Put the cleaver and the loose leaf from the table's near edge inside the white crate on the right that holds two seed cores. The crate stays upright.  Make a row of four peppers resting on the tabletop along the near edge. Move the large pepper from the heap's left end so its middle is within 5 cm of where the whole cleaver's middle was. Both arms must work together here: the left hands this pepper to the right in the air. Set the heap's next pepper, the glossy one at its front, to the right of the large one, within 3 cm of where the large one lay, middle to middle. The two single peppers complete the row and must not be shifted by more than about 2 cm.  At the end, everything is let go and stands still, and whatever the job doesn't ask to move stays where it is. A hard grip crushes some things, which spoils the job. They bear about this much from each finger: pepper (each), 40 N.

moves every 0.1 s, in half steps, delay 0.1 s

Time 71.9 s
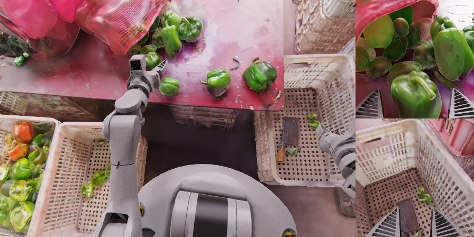C571 R603703293528581552589499454049e556648180 L445687367502557582600500497108e428644217

hold
hold
L498500500498500498495
L498502500498500500495
L498502500500500500491
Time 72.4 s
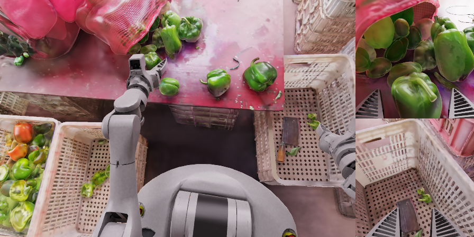C571 R603703293528581552589499454049e556648180 L445687368502557582600500497106e428644217

L500502500500500500491
L500502498500500500491
L500502498498500500491
L500502500498500500491
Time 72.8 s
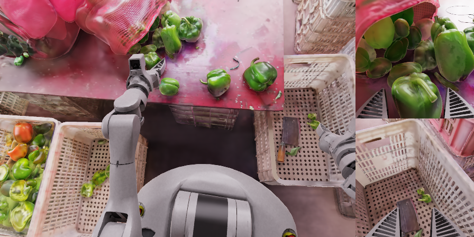C571 R603703293528581552589499454049e556648180 L445687368503557582600500497092e428644217

L500498500500500500491
L500498500500500500491
L500498500500500500491
L500500500500500500491
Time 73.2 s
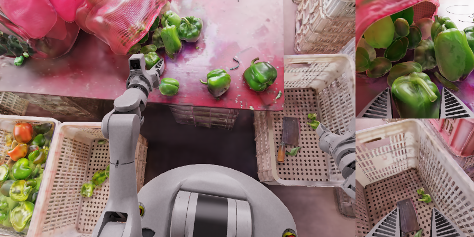C571 R603703293528581552589499454049e556648180 L445687368503557582600500497078e428644218

L500500500500500500491
L500500500500500500491
L500500500500500500491
L500500500500500500491
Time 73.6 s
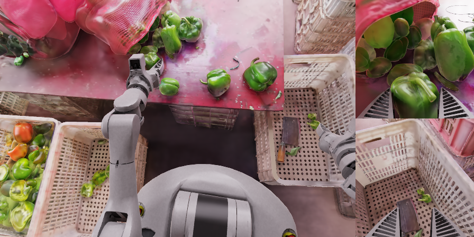C571 R603703293528581552589499454049e556648180 L445687368503557582600500497073e428644218

L500500500500500500495
L500500500500500500495
L500500500500500500495
L500500500500500500506
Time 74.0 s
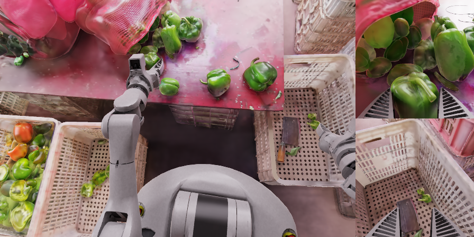C571 R603703293527581552589499454049e556648180 L445687368503557582600500497072e427644217

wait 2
L486484488
L472466474
L450474465
L441490463
